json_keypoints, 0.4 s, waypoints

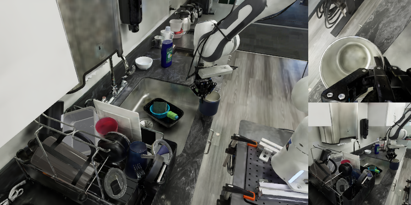R 384 -184 107, -16 18 -97, 78 63 -1, 7. Camera 308 590 705, 29 -71 -63, -92 -38 0
{"arm": {"points": [402.6, -205.8, 223.6, 373.5, -192.5, 107.2, 394.6, -175.6, 107.0]}}

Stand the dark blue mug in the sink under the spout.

{"arm": {"points": [487.8, -158.4, 235.3, 455.0, -155.7, 119.4, 462.6, -137.2, 119.5]}}
